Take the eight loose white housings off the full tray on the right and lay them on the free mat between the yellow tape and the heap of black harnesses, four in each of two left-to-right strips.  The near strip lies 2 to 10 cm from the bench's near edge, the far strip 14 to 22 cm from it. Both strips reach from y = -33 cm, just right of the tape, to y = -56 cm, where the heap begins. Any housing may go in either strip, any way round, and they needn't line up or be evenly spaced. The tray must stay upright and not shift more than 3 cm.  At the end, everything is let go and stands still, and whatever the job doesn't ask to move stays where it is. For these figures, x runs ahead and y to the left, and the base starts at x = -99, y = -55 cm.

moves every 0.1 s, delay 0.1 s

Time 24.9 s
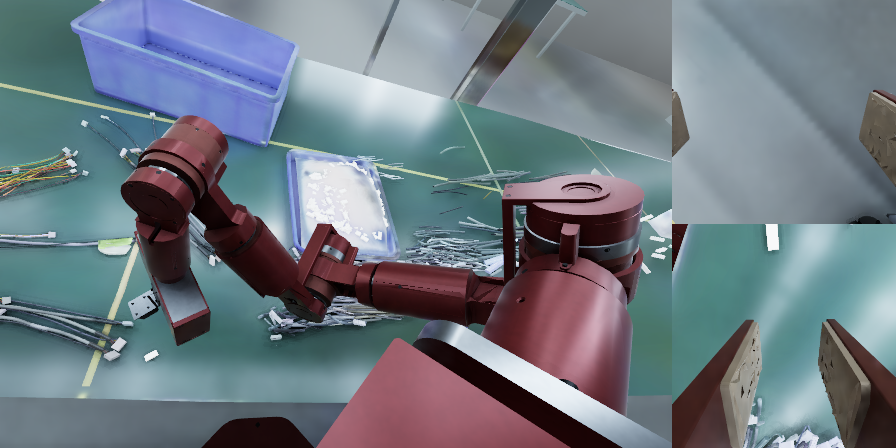C549 R479637300498600498451501587025e528616303 L372702207460585534566501575074e451632131 E448562

R515503544496534501500e514507509
R522505552496541500500e517507511
R531507559496546500500e520508513
R542509563496550500500e524509514
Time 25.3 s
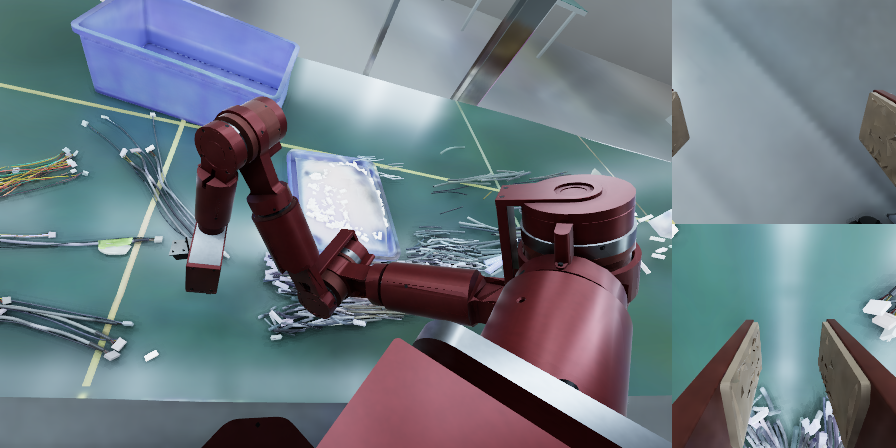C549 R488638322494600494511507599025e535619307 L372702207460585534566501576074e451632131 E448562

R552510564497553499500e526509514
R561511563498554497500e527507515
R569510559498553496500e527506516
R574508552499551496500e528505515
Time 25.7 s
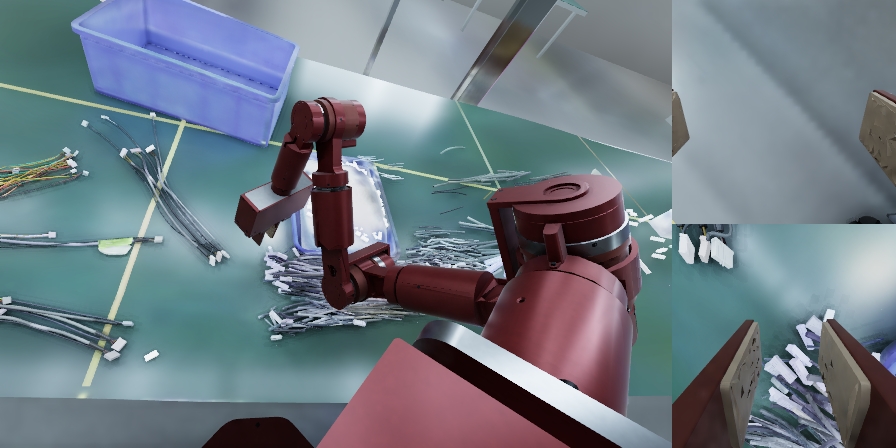C549 R514643350493600495581508558025e546623314 L372702207460585534566501575074e451632131 E448562

R575507543500549496500e528504513
R572505534500545496500e526503512
R566502525500539496500e523502511
R556501518500531497500e519501509
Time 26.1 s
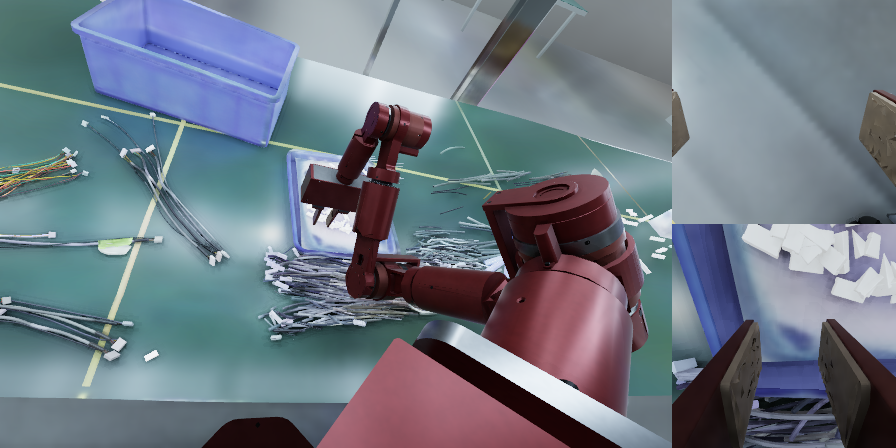C549 R544645365497600499600503492025e557624319 L372702207460585534566501575074e451632131 E448562

R541500511501523497500e514501506
R524500505501513498500e508500503
R509500502500504500500e503500501
hold
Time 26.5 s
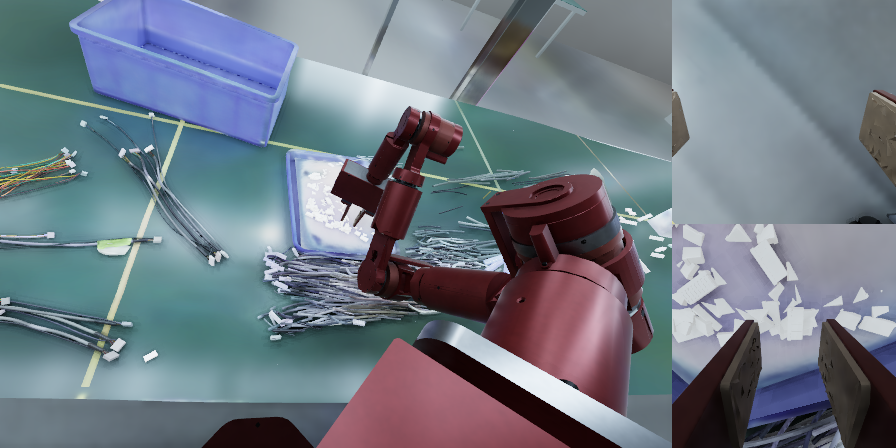C549 R556645368499600500595501470025e561624321 L372702207460585534566501575074e451632131 E448562

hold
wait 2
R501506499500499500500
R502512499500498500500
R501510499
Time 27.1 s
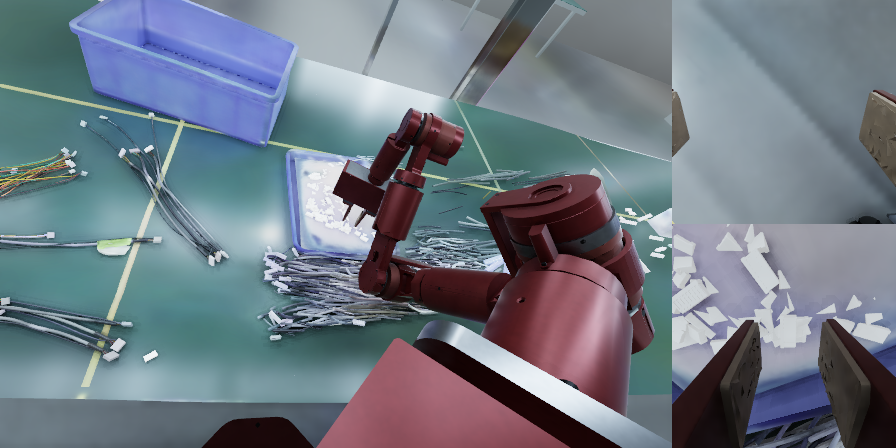C549 R557647369499600501596501471025e562625320 L372702207460585534566501575074e451632131 E448562

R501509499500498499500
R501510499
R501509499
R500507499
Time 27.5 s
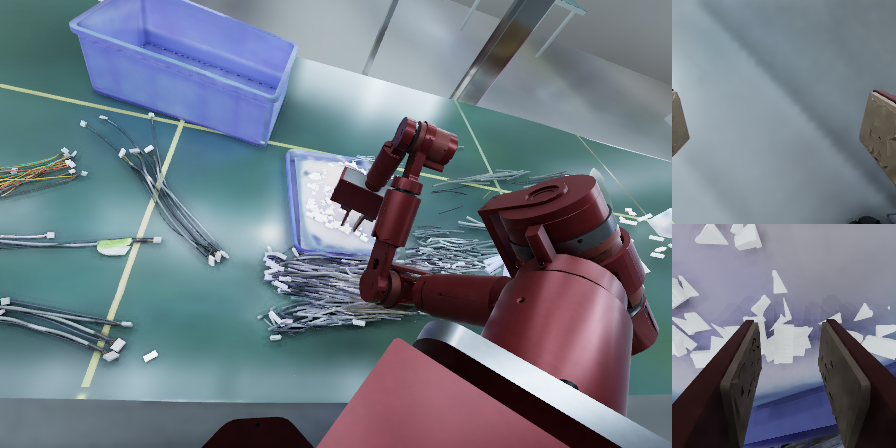C549 R557650368500600501596500473025e563626317 L372702207460585534566501575074e451632131 E448562

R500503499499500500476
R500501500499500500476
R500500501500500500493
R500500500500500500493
